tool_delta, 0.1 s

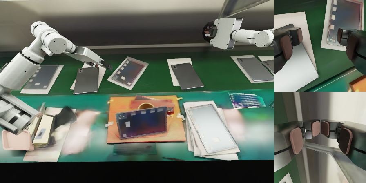R 472 495 890, -9 41 91, 3 -91 42, 14. L -245 642 684, 28 85 45, 92 -10 -37, 102. Base. Head 0 54. Camera 748, -1 81 59, 100 1 0

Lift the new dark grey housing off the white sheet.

R500500500500500500499 L513525541499509502500 B500500500 E500499
